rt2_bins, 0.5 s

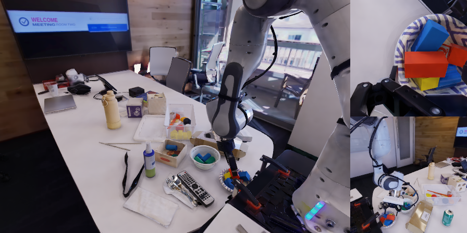R 317 -72 64, -37 -10 -92, -70 68 21, 88. Camera 18 530 663, 67 -57 -47, -65 -76 1

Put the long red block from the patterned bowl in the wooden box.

0 127 128 125 128 128 128 0
